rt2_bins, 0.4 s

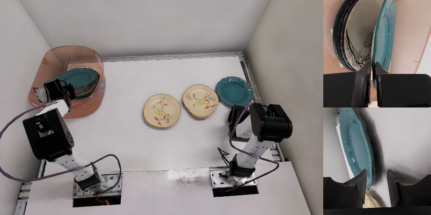R 344 -400 26, 69 -53 -50, -51 14 -85, 33. L 462 460 125, 74 34 -58, 62 0 79, 5. Camera -133 32 940, 49 -3 -87, -6 -100 0

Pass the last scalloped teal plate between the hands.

0 141 125 126 128 128 128 162 121 126 112 127 156 128 199
